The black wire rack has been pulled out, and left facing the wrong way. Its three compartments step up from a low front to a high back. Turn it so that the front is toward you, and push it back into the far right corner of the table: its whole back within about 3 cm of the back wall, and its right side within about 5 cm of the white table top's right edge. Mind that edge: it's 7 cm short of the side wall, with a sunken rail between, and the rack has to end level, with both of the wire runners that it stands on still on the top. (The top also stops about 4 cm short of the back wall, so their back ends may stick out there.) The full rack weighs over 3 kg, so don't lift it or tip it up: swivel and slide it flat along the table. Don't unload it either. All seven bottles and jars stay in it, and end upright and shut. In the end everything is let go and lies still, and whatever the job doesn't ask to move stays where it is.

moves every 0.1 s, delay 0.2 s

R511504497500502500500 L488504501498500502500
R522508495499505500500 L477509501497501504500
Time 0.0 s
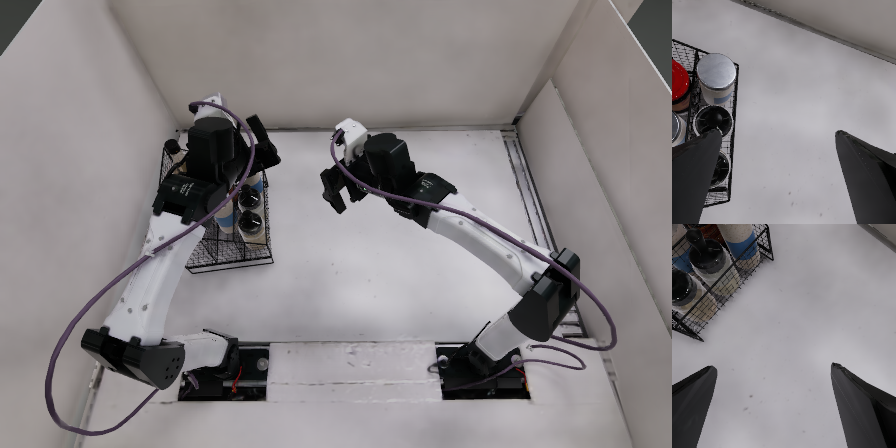C560 R501669370437548560569501572092 L455653376504544590593465513092

R535510491499508500500 L464513502495501507500
R543500491502510502500 L459517501494502509500
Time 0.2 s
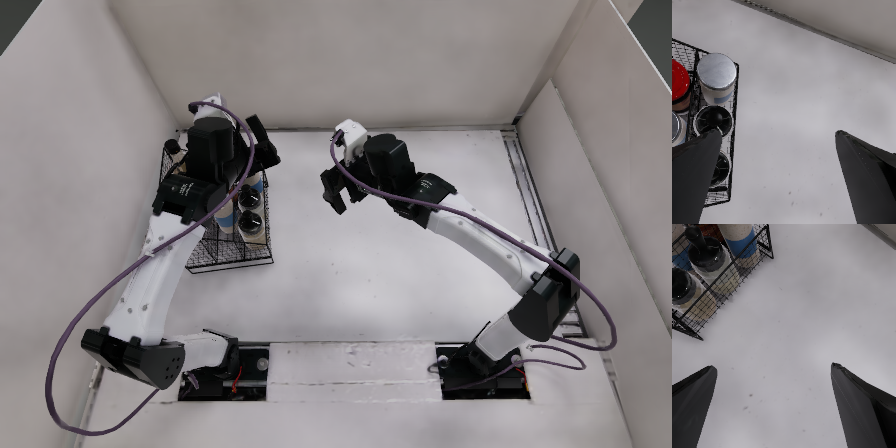C560 R502674368438552559569501572092 L453653376503545589593465514092

R547492493504512504500 L459517500494504510500
R537487497505510505500 L470514500495505508500
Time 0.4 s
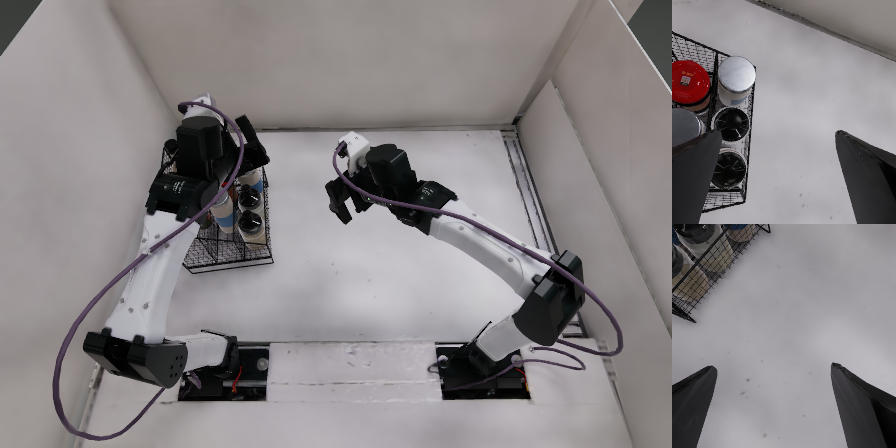C560 R508678366441555559571501570092 L445655377499548588593469518092

R535491499505510505500 L471515500495506508500
R536496499504511504500 L470515501494506509500
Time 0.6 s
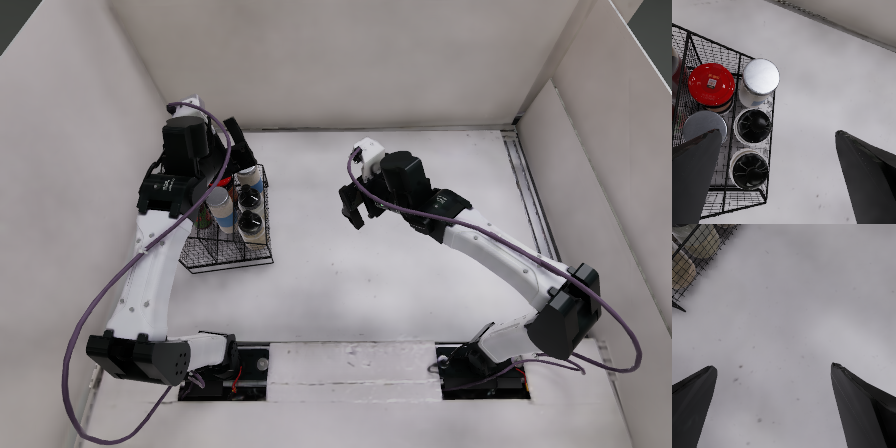C560 R515678364444555562574501567092 L438658377497550586594473519092

R542502496503512503500 L462519502493506510500
R535497498503511503500 L469517502494505508500
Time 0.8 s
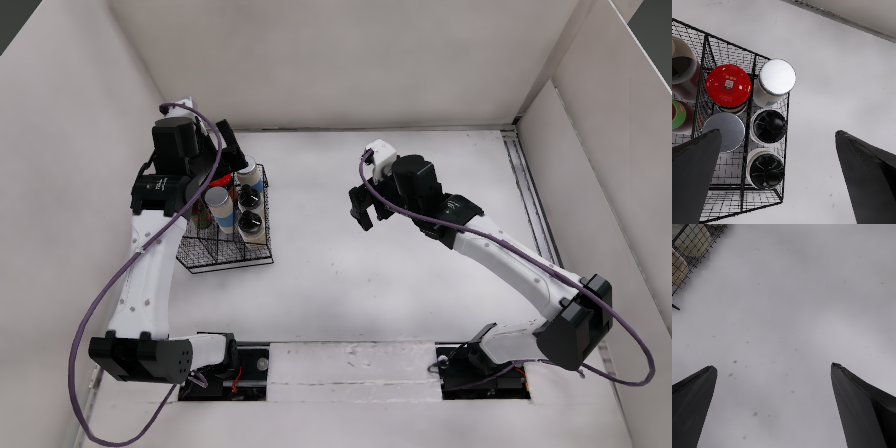C560 R520680363446555564577501564092 L434659377497551586596476518092

R535494498504510504500 L470516502494506508500
R536497498503510503500 L470515502494506509500
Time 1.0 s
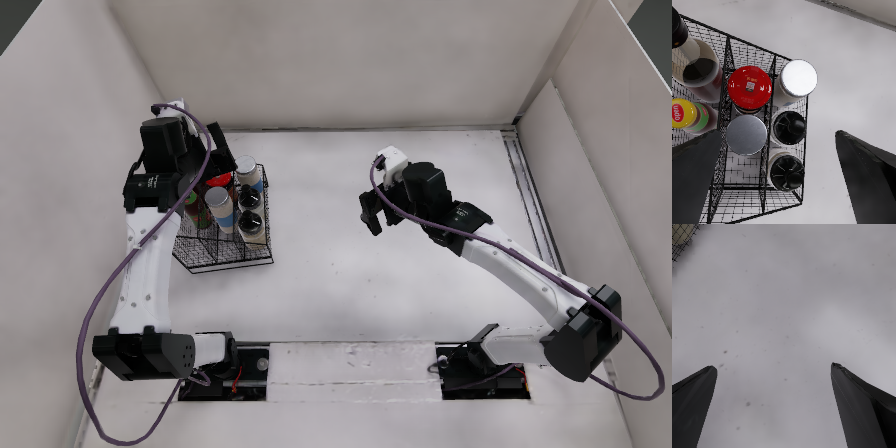C560 R526682361449555566580501560092 L427662378494555584596481520092

R543504495502512502500 L463517503493506509500
R534501496502510503500 L468514502495505508500
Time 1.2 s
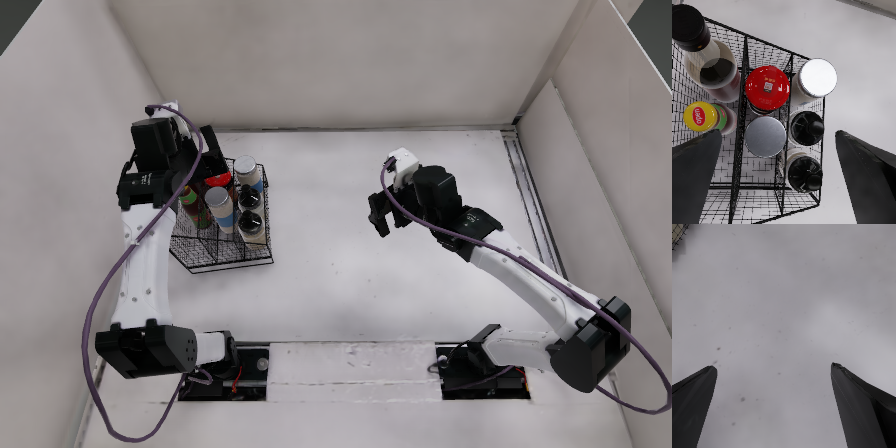C560 R531682360452555568582501557092 L423664378494556582597485518092

R534501494502509503500 L468512503495505508500
R536503493501509502500 L468508503496506509500
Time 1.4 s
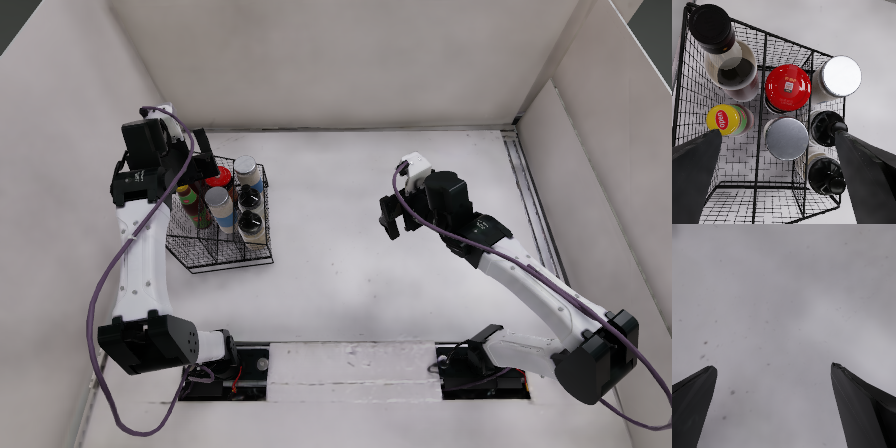C560 R538684359455554571585501553092 L416668378491560579598489519092

R543508492500510501500 L461510504496506510500
R534505492501508501500 L467507504497505508500
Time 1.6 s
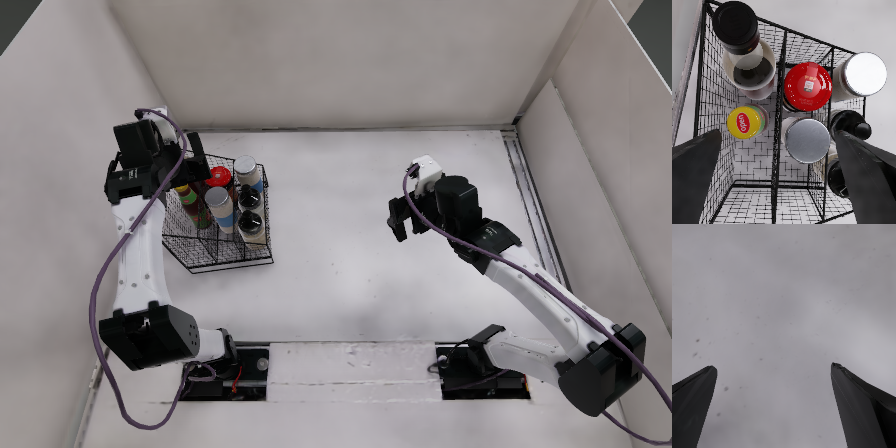C560 R543685359459554573587501549092 L412670378490562578598493518092

R533507491500507501500 L482498504500505506500
R533510490499506500500 L495490504502505504500
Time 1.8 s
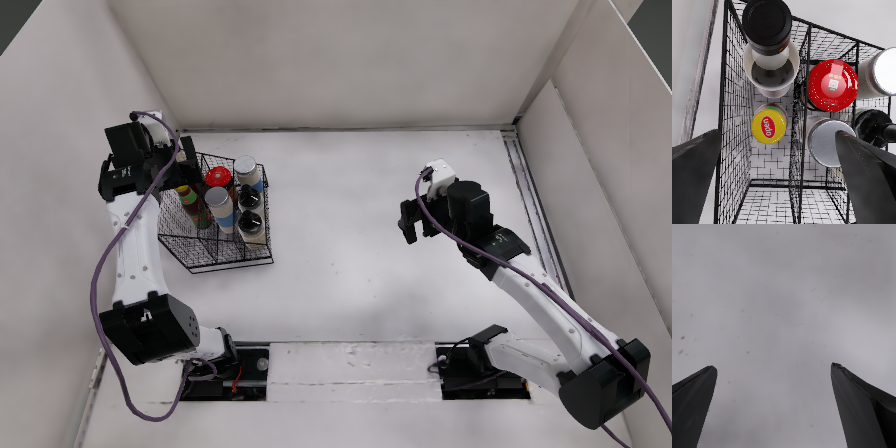C560 R550686357463553576590502543092 L404674378488565575598497518092

R541514489499508500500 L500486504503504503500
R533510490499506499500 L501486505504503502500
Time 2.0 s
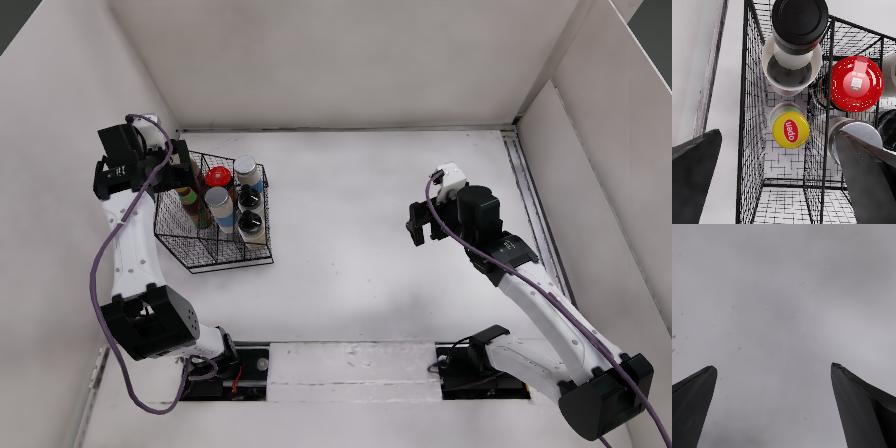C560 R554688356466553577592502539092 L403675378488566574599499517092

R531510489499505499500 L501487505504503502500
R531511490499505499500 L501488504503502501500
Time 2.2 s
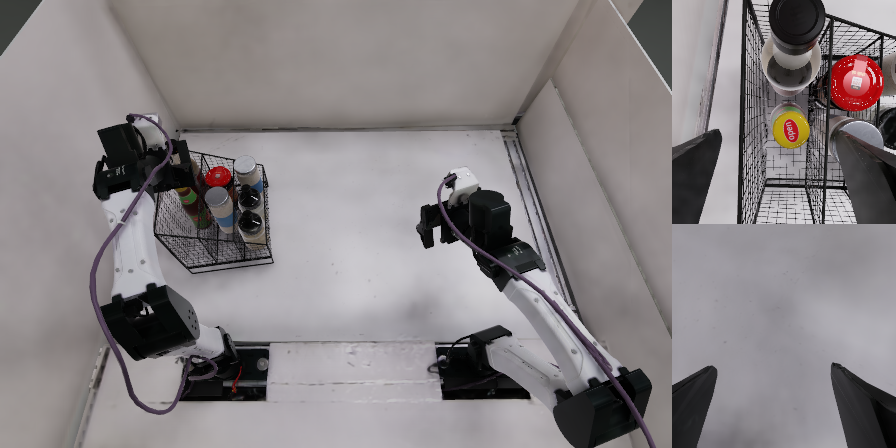C560 R562690355471554579594502533092 L403674378488566574599500516092

R539516488498506499500 L500489504503502501500
R531513489499505499500 L500492503
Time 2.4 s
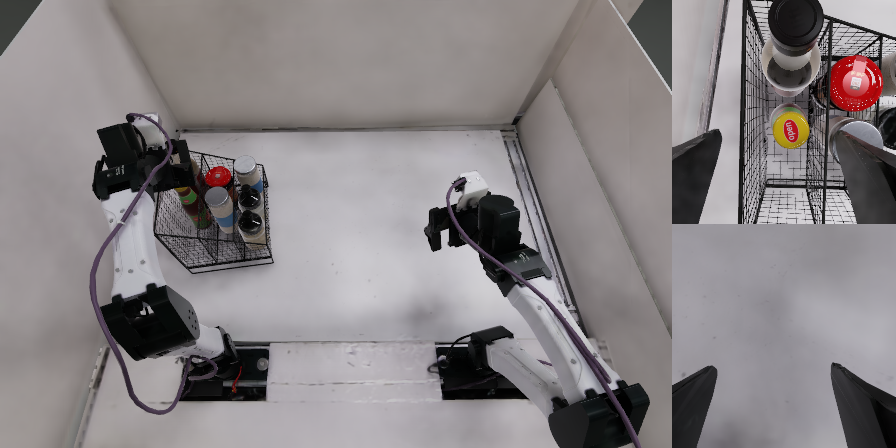C560 R566691354473554580595502531092 L403674378488565575599500515092

R529511489499504499500 L500498501
R529511489499503499500 L501502500
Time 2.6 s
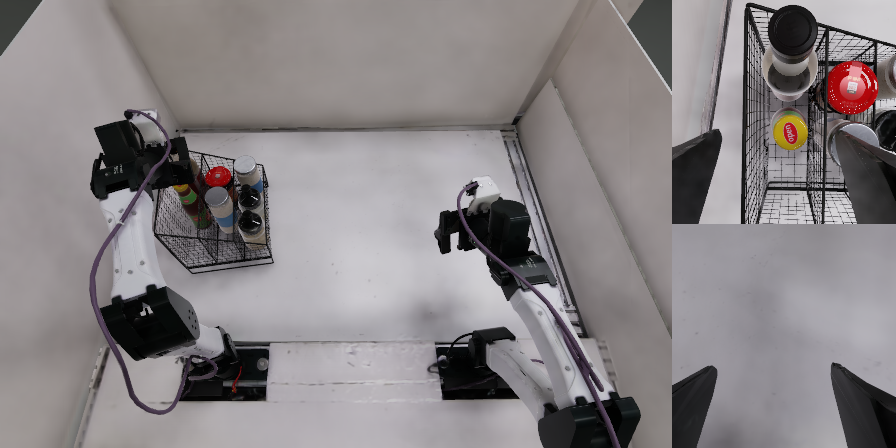C560 R573694352479555581597502524092 L403671379488563577599501514092

R536515488499505499500 L500502500
R530513489499504499500
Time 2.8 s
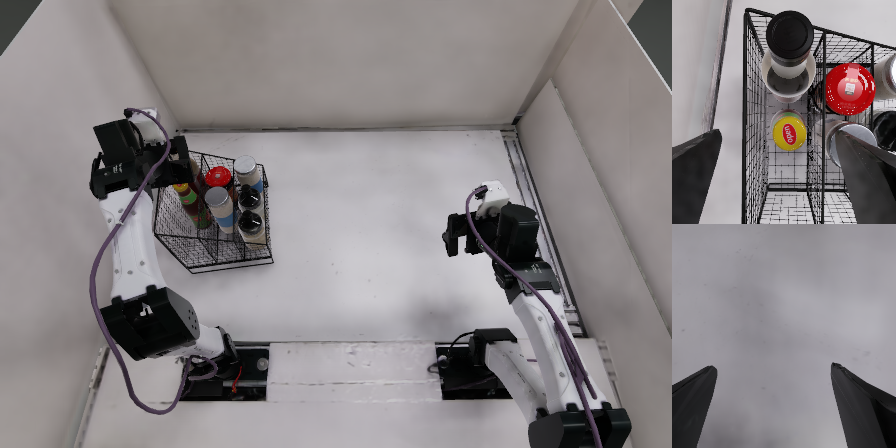C560 R577695351481555581598502522092 L403671379489563577599501514092

R526512489499502500500
R527511489499502500500
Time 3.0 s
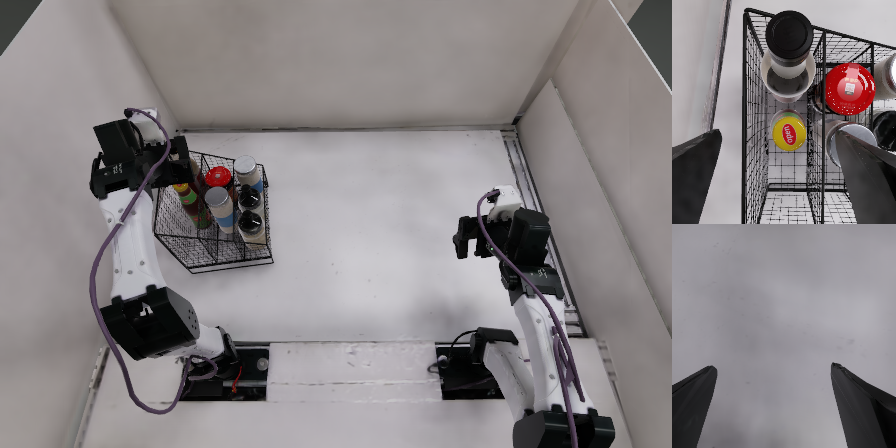C560 R585698349488556582599501514092 L403671379489563577599501514092

R533513489499504500500
R527512490
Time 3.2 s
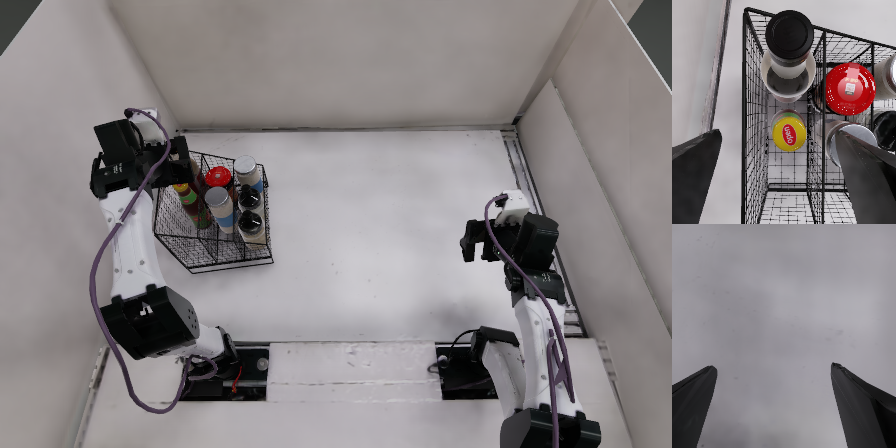C560 R589699348489556582599501512092 L403671379489563577599500514092

R519510491500500500500
R514508493501499500500
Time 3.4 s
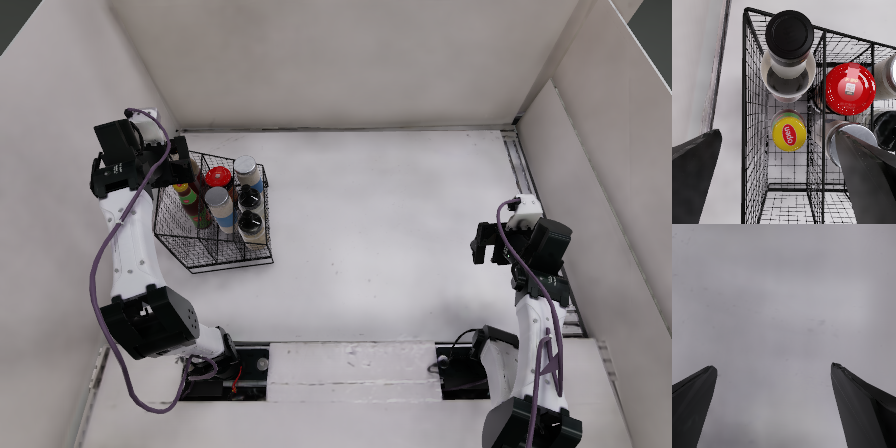C560 R594701346494557582600501507092 L403671379489563577599500514092

R515507493501500500500
R513506495
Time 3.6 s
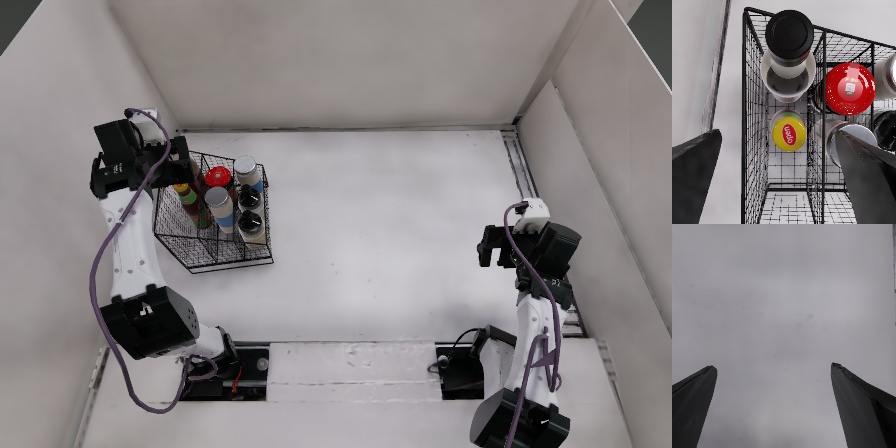C560 R599702345496557582600501505092 L403671379489563577599500514092

R510503497501499499500
R507504498
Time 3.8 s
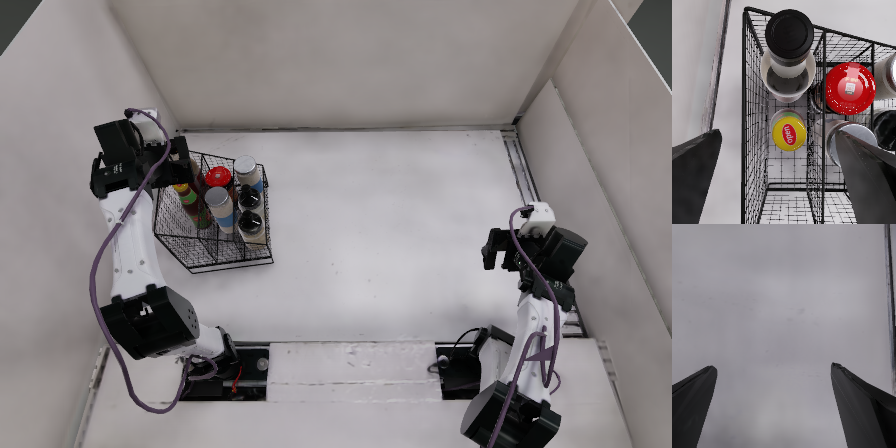C560 R602703343498557582600501502092 L403671379489563577599500514092

R506504498500499500500
R507504498
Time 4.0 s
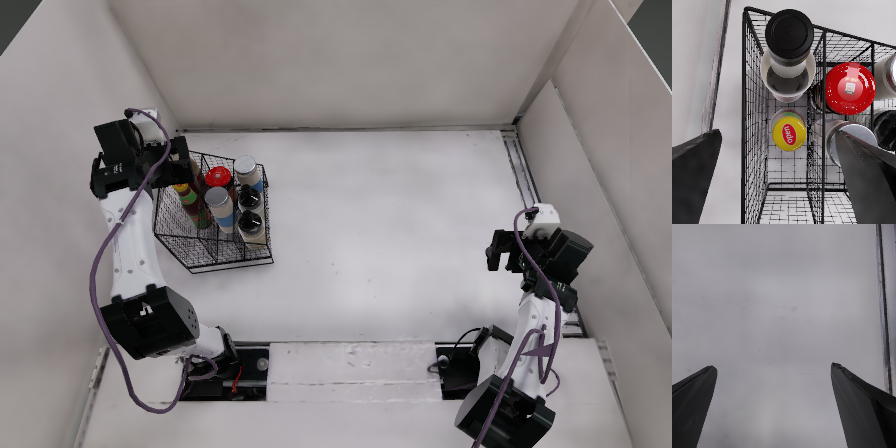C560 R603704343498557582600500502092 L403671379489563577599500514092

R507504498
R507504498501499500500
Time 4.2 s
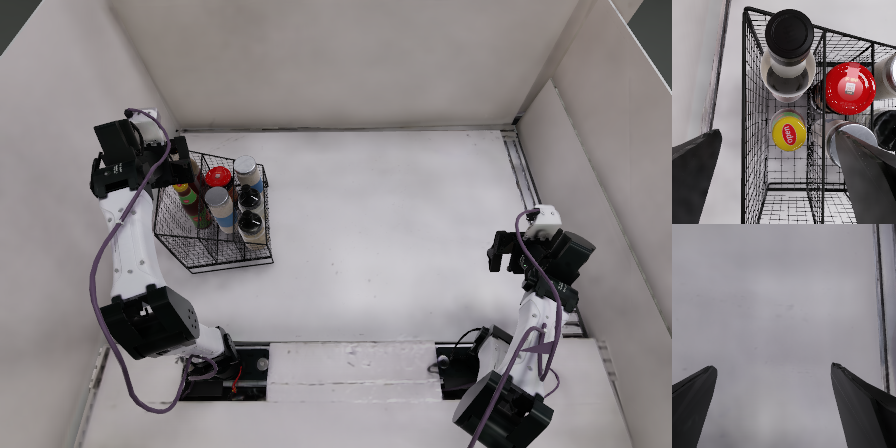C560 R605704342499557582600500501092 L403671379489563577599500514092

R504503499
hold
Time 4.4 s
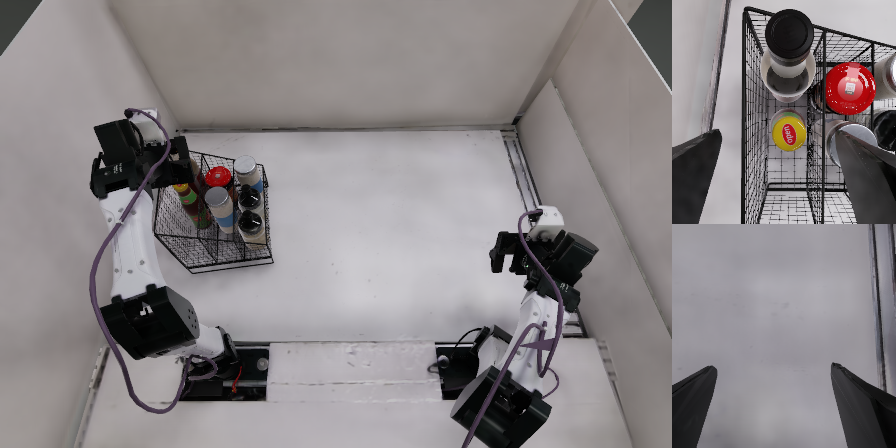C560 R606705342500558582600500500092 L403671379489563577599500514092

R500499502
R500498502
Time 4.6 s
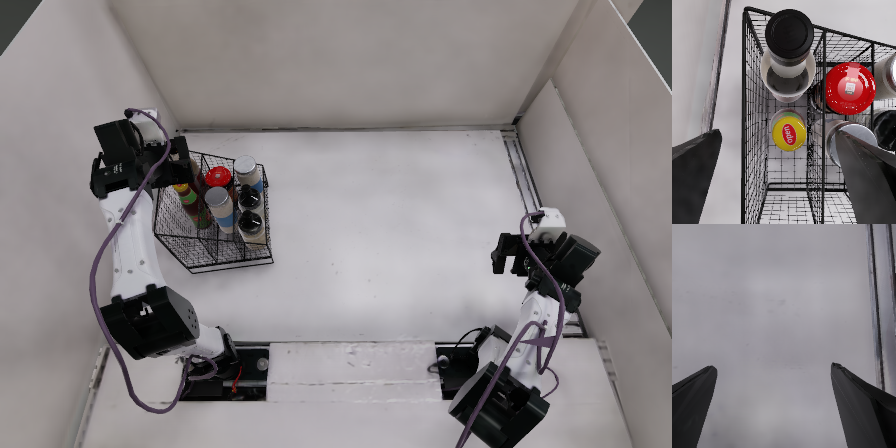C560 R607706341500558581600500500092 L403671379489563577599500514092

R500499502
R500499502
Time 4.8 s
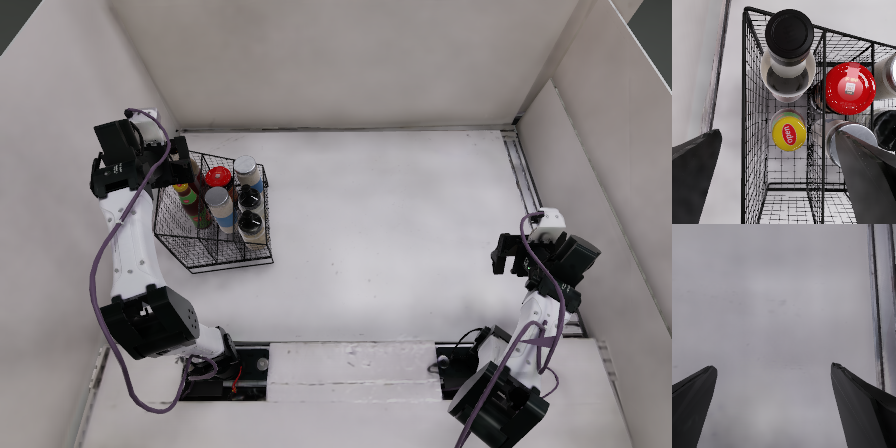C560 R606705341499558582600500501092 L403671379489563577599500514092

R500498501
hold
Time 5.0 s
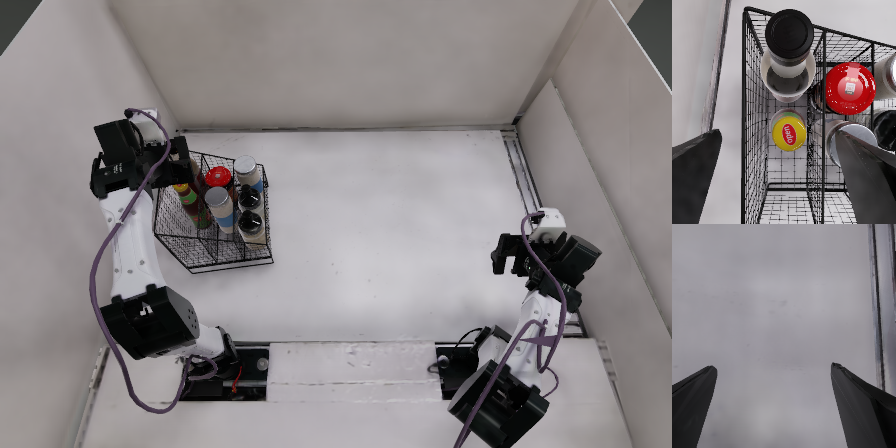C560 R606705342498557582600500502092 L403671379489563577599500514092

hold
hold
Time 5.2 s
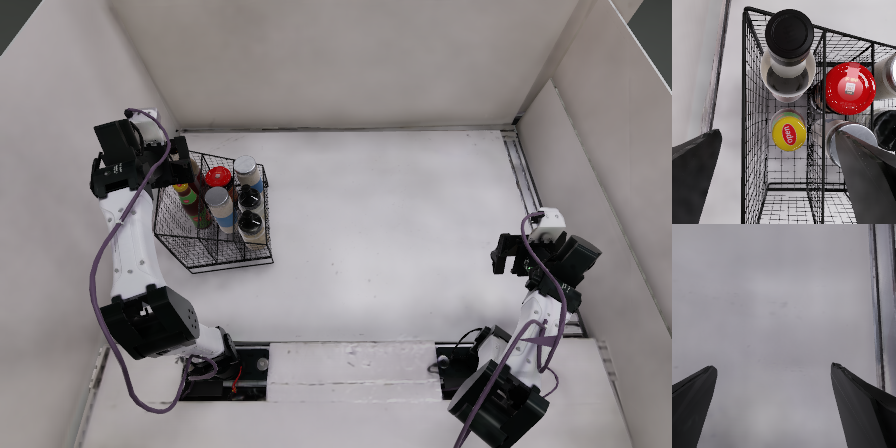C560 R606705342498557582600500502092 L403671379489563577599500514092

L500510511
L500520522
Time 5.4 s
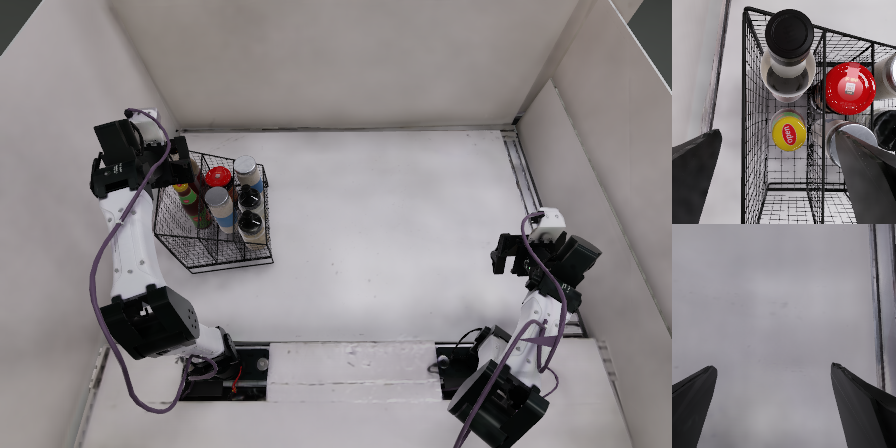C560 R606705342498557582600500502092 L403671379489563577599500514092

L500520522
L498527528
L497529531
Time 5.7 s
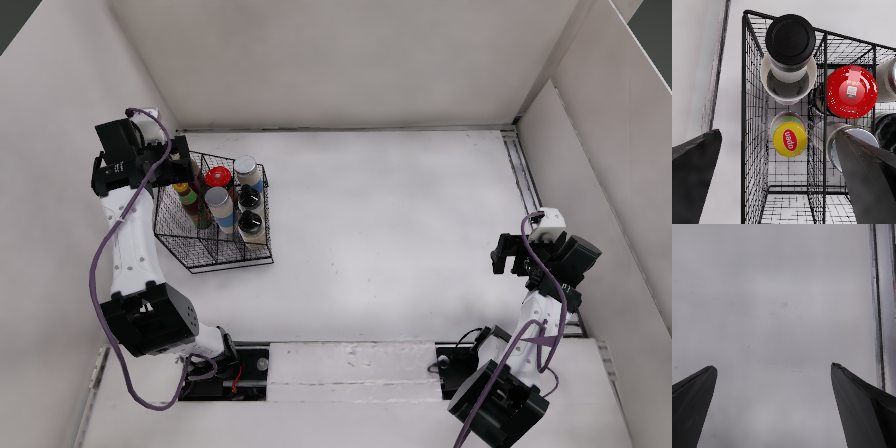C560 R606705342498557582600500502092 L403674383490564576599500513092

L496521526
L496521525
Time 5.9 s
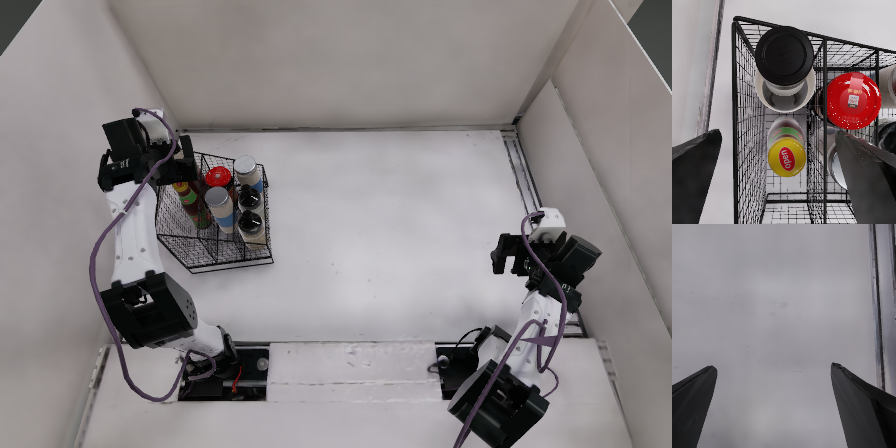C560 R606705342498557582600500502092 L403678386490564576599500512092

L496518521
L504512517502499500500
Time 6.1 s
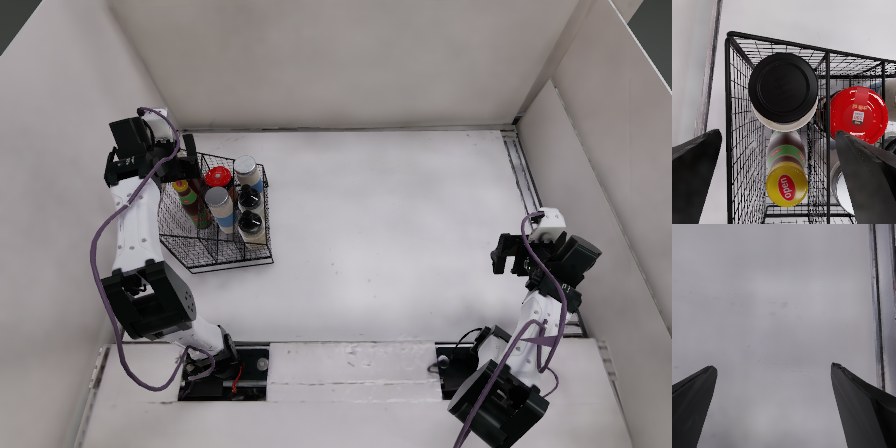C560 R606705342498557582600500502092 L403681390491565575599500512092

L512510513502500499500
L526507509501504495500
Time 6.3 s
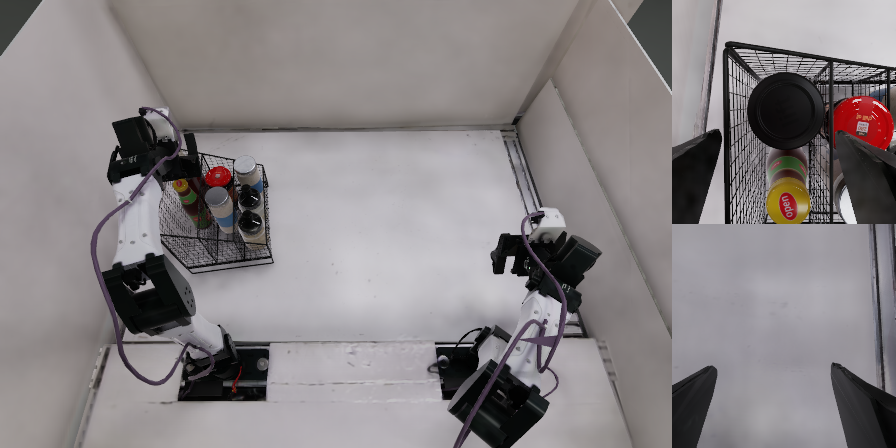C560 R606705342498557582600500502092 L402682392490564576599500512092

L535505507501508493500
L542504509501510493500
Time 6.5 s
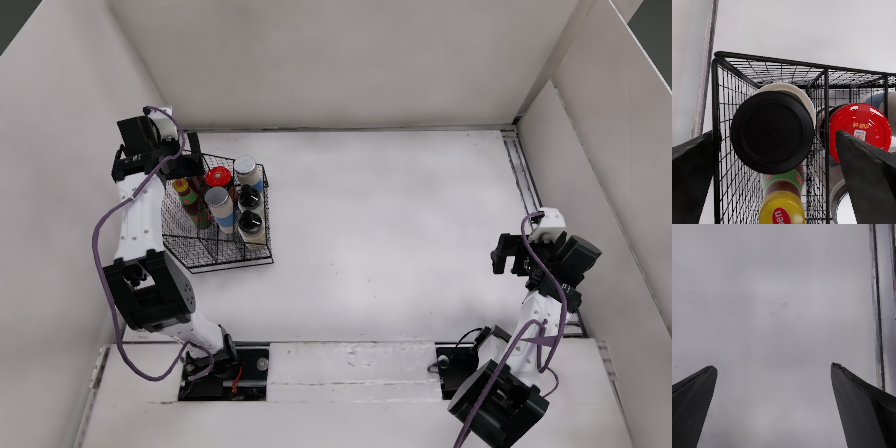C560 R606705342498557582600500502092 L405683394492564576599500511092

L556504513501513493500
L566504516501516493500
